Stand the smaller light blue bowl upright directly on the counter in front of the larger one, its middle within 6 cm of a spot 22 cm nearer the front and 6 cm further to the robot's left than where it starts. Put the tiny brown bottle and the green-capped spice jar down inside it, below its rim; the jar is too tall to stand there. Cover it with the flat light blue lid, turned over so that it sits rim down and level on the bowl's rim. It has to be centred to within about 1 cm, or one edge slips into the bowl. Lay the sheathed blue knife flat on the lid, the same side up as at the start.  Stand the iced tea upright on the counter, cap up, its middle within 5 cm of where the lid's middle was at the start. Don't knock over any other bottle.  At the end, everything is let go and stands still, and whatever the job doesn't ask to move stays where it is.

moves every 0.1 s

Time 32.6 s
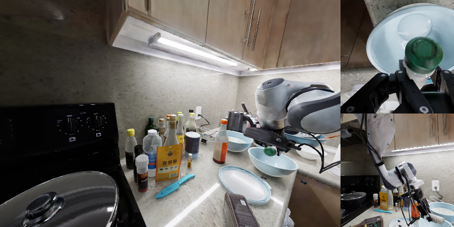C511 R627568363545587521454502589038e630444258

R504539514503499499490
R501537513503499500490
R499532512503499500490
R497528511503499500490
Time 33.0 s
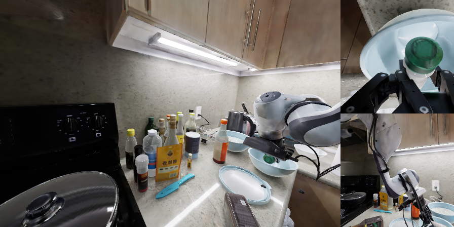C511 R629578365547586522454502589038e631448264

R496525510
R496522510
R496519510503499501490
R496518509503499501490
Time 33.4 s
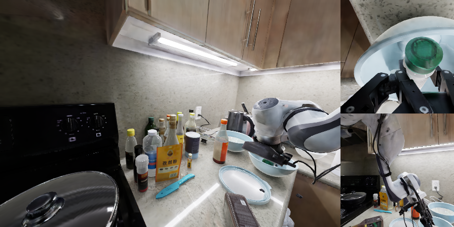C511 R630583365547585522455502589038e631450268

R495517508
R495516508
R495516508502498501490
R495513508
